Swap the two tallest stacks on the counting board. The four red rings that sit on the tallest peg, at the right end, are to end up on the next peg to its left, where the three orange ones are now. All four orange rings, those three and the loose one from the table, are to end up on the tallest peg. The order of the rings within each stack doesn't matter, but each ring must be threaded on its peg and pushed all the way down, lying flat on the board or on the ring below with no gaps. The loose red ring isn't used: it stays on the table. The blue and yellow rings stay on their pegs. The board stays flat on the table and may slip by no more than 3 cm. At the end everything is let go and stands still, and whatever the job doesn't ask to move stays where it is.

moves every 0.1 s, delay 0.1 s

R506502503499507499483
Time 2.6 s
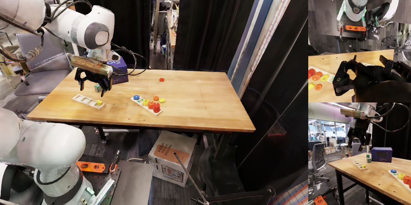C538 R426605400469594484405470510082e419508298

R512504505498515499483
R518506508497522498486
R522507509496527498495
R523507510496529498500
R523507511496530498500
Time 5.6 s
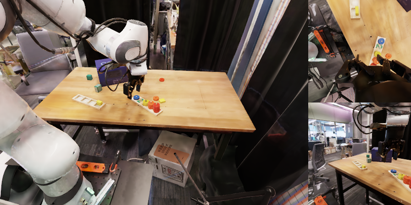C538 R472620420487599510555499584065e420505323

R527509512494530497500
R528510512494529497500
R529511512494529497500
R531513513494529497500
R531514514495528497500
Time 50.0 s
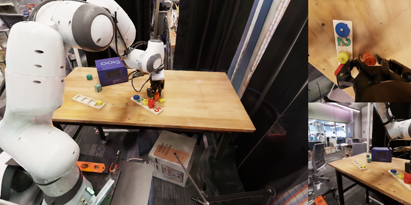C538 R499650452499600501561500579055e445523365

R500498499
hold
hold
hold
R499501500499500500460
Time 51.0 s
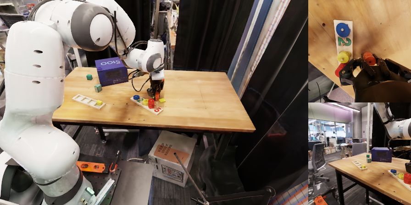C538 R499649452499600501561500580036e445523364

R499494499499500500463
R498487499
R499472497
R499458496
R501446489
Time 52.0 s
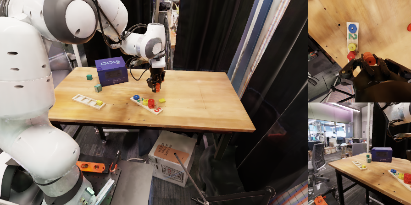C538 R499629443499600501561500579036e438514352

R497497456
R498498461
R500498473
R501498478
R502499482503499499490
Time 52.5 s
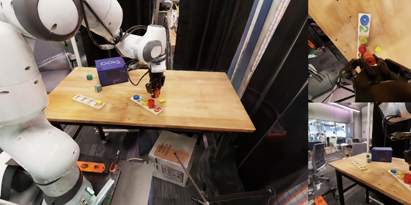C538 R498629430497600499561503579036e435510345

R503500484502499499490
R504500485
R504500488502500498490
R504499492503500498490
R505501493503499498490
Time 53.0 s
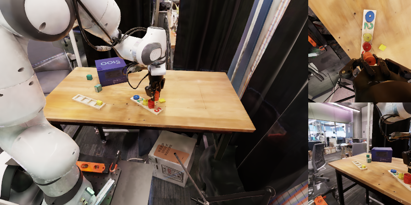C538 R497629425497600499561503579036e434509341

R505502493502499498490
R505504493
R505503495
R506501497
R506499498
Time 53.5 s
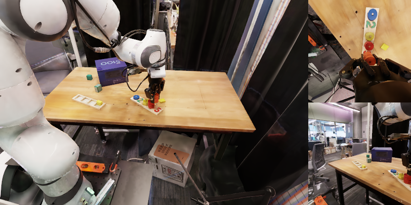C538 R497631423497600499561503579036e433509340

R506498499502500498490
R506498499502500498490
R506498499502500498490
R505499499
R503499499
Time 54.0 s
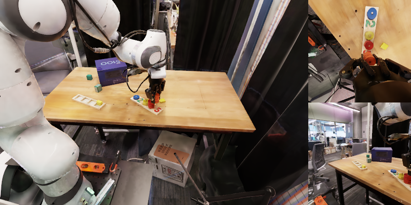C538 R498631422498600500561501579036e433509340

hold
hold
hold
hold
hold
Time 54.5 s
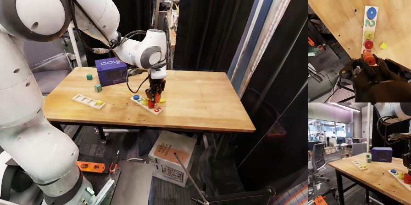C538 R498630422498600501561500580036e433509340

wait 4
R502502502
R503504504
R503504504
R503504504
R503505503
R503504503
R502504503
R502502503
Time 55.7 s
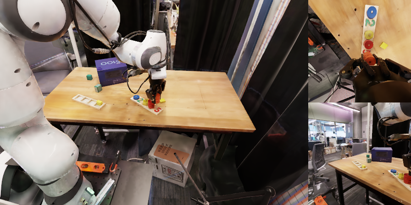C538 R499631422499600501560500580036e434509340

R502500503
R502499503
R501499502
hold
hold
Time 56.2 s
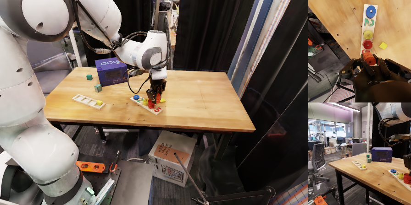C538 R499632423499600501560500580036e434509341

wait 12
R499501499
R499502500
R499502500
R499502500
R500502500
R500502500
hold
hold
hold
hold
hold
R500503500
R500505501
R500505501
R500504501
R500503501
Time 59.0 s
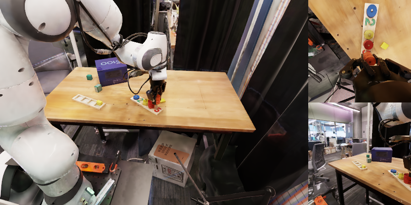C538 R499633423498600500561501580036e435509342

R500503501
R500503501
R500502501
hold
hold
hold
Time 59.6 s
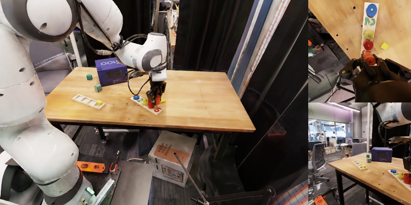C538 R499634423498600500561501579036e435510342

R500498500
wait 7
R499502500
R499505500
R499507500
R499509500
R500511500
R500512500
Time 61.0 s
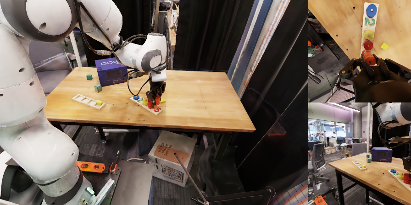C538 R499634423499600501561500579036e435510342

R501513500
R501515501
R501514501
R501514502
R501515502
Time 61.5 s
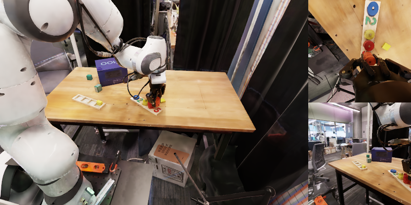C538 R499637423499600501561500579036e435510343

R502513502
R502514502
R502514502
R502513502
R501514501
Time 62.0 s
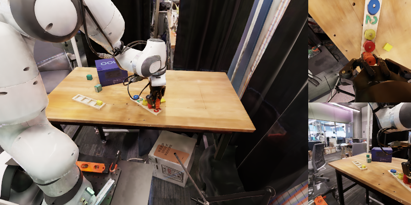C538 R499640423499600501561500579036e436511344

R501515501
R501514501
R501514502
R502514502
R502513502
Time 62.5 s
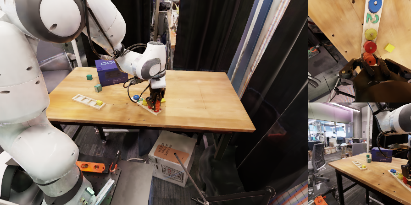C538 R499643423499600501561500579036e437511346

R502511501
R501509501
R501507501
R501506501
R501506502
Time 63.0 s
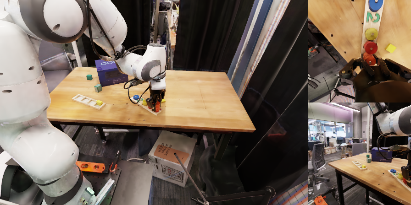C538 R499645423499600501561500579036e438512347

R501506501
R501505501
R501504501
R501502501
R501500501
hold
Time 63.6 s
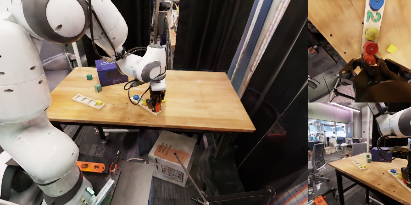C538 R499646423499600501561500579036e438512348

hold
hold
hold
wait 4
R501500500500500500519
R500499500500500500519
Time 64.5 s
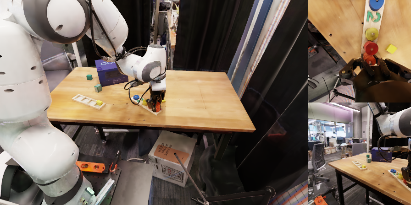C538 R499646423499600501561500580036e438512348

R500499500500500500519
R500499500500500500513
R500499500500500500505
hold
hold
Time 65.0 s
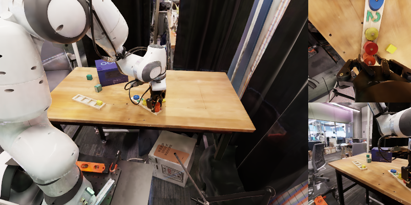C538 R499646423499600501561500580055e438512347

R499492499
R498485498
R498472498
R497459496
R496449495
R495444494
R495448493
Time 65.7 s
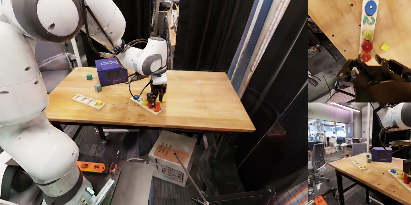C538 R500634425499600502561499580055e436510343

R495455492
R497465492
R498474493
R499483493
R499490493
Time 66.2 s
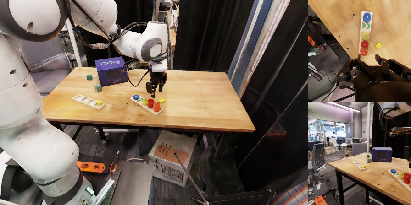C538 R499622425499600503561498580055e432508338

R499495492
R498496492
R498496492
R499496494
R500496495
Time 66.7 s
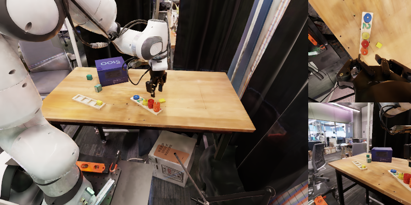C538 R499621424498600502560500580055e432508337

R500497497
hold
hold
hold
R499502500
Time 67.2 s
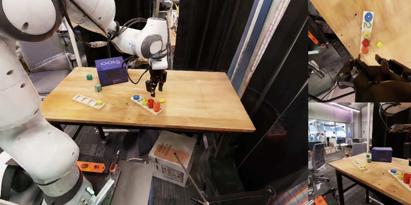C538 R499620423499600501560500580055e431508336

hold
hold
hold
hold
hold
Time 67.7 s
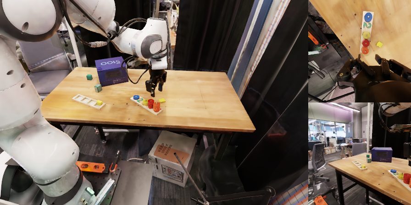C538 R499620423499600501561500579055e431508336

hold
hold
hold
hold
hold
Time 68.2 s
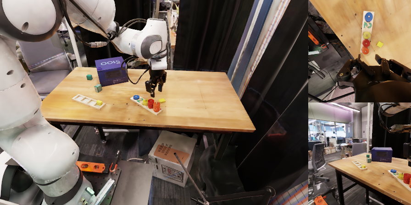C538 R499621423499600500561501579055e431508336

hold
hold
hold
hold
hold
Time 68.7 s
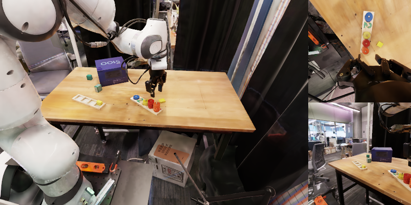C538 R499621423499600500561501579055e431508336

done
